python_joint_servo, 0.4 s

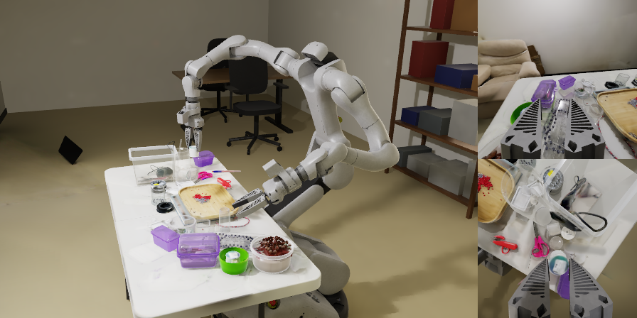R joints 54 -63 -141 -98 83 -68 18, 452 -398 137, 1 0 -100, 55 -84 1, 50. L joints 104 19 -33 -138 -23 49 -22, 487 375 156, 87 -13 -47, -15 -99 0, 70. Camera 958 1691 856, -32 -88 -34, -94 34 0
right.servo_j([0.950, -1.108, -2.458, -1.713, 1.455, -1.185, 0.309])
right.gripper.move(0.050)
left.servo_j([1.807, 0.325, -0.576, -2.409, -0.409, 0.847, -0.381])
left.gripper.move(0.070)

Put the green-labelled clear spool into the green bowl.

right.servo_j([0.952, -1.021, -2.451, -1.811, 1.718, -1.168, 0.079])
right.gripper.move(0.044)
left.servo_j([1.830, 0.321, -0.521, -2.520, -0.417, 0.902, -0.361])
left.gripper.move(0.071)
